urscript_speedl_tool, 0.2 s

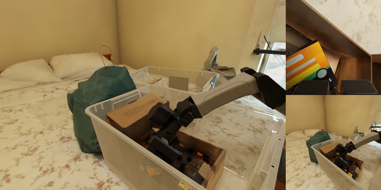R 11 475 447, -57 77 -27, -82 -51 27, 0. Camera 449, 0 42 91, 100 0 0

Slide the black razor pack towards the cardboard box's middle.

speedl(in_tool([0.036, 0.032, -0.077, -0.06, -0.06, 0.27]), a=5)
rq_move(248)
